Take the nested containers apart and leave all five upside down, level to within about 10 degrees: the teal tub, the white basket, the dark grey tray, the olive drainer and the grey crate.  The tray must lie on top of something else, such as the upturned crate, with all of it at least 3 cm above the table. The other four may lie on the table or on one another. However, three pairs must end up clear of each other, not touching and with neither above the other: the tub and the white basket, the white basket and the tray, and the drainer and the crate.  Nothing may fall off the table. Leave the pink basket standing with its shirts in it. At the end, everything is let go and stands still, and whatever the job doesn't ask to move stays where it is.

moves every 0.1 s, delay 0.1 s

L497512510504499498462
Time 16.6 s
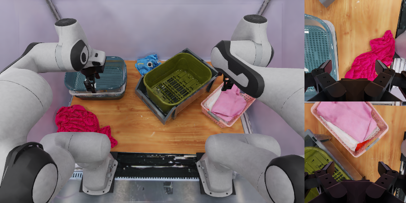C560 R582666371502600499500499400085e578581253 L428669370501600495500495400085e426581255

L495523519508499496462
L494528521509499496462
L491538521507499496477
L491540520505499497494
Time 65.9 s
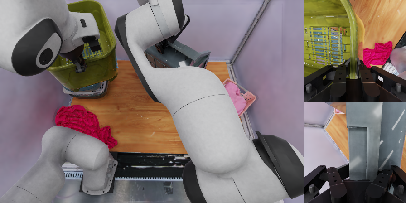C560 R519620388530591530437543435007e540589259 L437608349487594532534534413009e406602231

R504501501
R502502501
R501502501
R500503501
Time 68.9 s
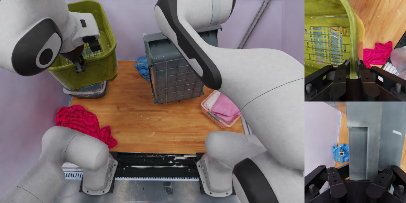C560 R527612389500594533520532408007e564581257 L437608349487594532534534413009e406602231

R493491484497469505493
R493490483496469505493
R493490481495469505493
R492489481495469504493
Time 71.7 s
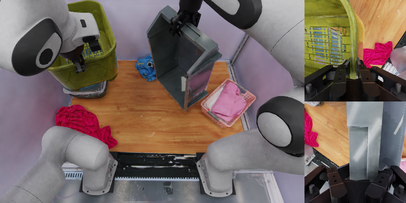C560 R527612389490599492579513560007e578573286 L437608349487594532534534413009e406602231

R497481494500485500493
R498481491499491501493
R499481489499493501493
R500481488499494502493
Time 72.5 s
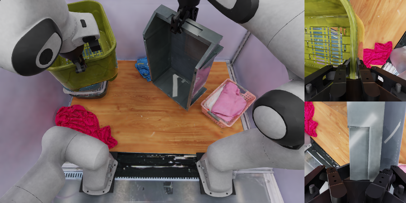C560 R527607389492599491570512570006e577573289 L437608349487594532534534413009e406602231

R498499496
R498502496
R498503496
R498503497
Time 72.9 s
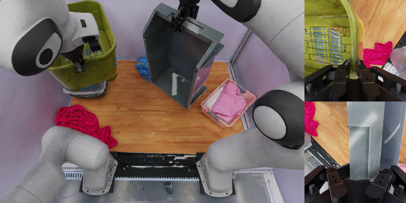C560 R527607388492599491570513570006e577573289 L437608349487594532534534413009e406602231

R499503497
R500503498
R501502498
hold
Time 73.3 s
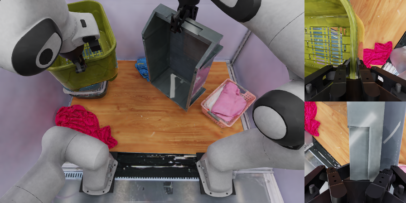C560 R526607388491599489570514570006e577573289 L437608349487594532534534413009e406602231

hold
hold
R499499503
R499500503
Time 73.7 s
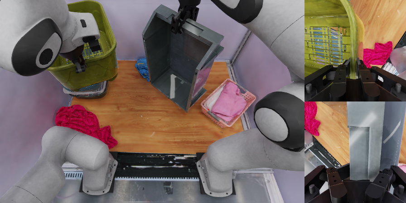C560 R527607387491599490570514570006e577573288 L437608349487594532534534413009e406602231

R499500503
R499501503
hold
hold
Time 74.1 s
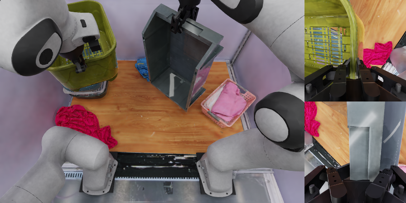C560 R527607387490599490570514570006e577573288 L437608349487594532534534413009e406602231

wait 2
R501513506506500494493
R503527511511500488493
R506537514517500482493
R510541512520500478493
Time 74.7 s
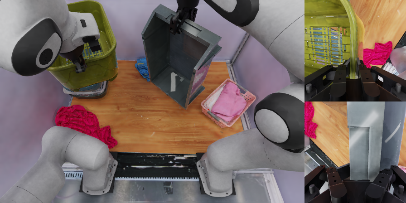C560 R526611390493600495570508571006e577573287 L437608349487594532534534413009e406602231

R511537506521500476493
R512531502522500476493
R512527499522500476493
R511526498523500476493
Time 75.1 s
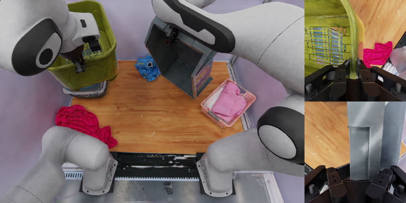C560 R526623394512598512570483570006e577573282 L437608349487594532534534413009e406602231

R508530496524500476493
R506535494524499476493
R507524495519499481493
R506525494517498482493
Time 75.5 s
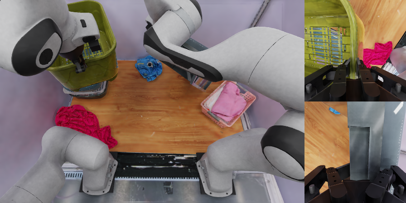C560 R525635392530591530565458563006e576574276 L437608349487594532534534413009e406602231

R506524495517499482493
R506521497518499482493
R504524496518498482493
R501527495518498482493
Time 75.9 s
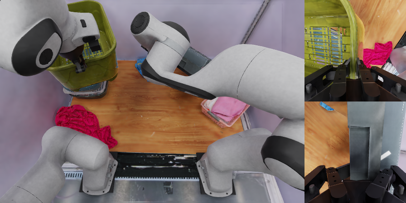C560 R523648388542581540559442556007e574574274 L437608349487594532534534413009e406602231

R501525497516497483493
R500527498516498483493
R498529500515497483493
R497526502515497484493
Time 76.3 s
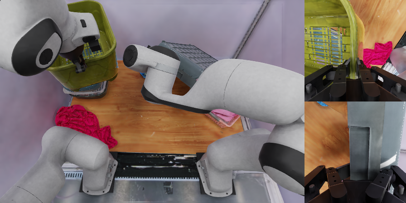C560 R522658385550572548553431550007e572575274 L437608349487594532534534413009e406602231

R497529504514497484493
R497531504514497484493
R499527505514498485493
R502528506513498484493
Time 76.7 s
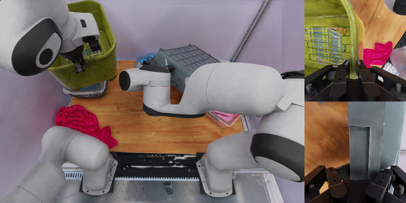C560 R520673382555562555545422543007e567574283 L437608349487594532534534413009e406602231

R503528507514499484493
R504524508513498484493
R503526509514498485493
R501525509513498485493
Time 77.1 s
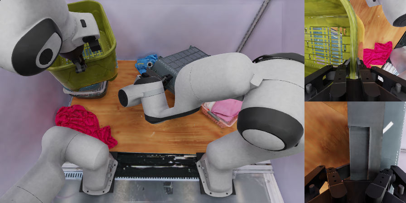C560 R520684381560554559539416537007e562575295 L437608349487594532534534413009e406602231

R499522509513498486493
R497512509511498488493
R495510508510497489493
R494507507509497490493
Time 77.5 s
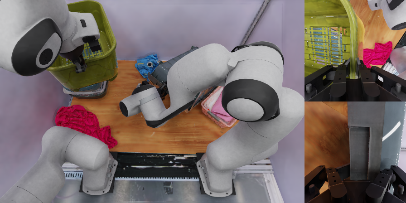C560 R522695381565545561533411531007e557580311 L437608349487594532534534413009e406602231

R495507507509497491493
R496506507509497491493
R497505507508497491493
R497504507508497492493
